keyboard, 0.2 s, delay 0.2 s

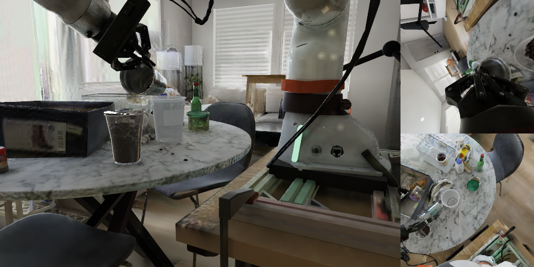R -129 -29 763, 52 49 70, -57 81 -14, 6. Camera 208, 0 20 98, 100 0 0

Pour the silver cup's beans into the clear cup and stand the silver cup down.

> x1
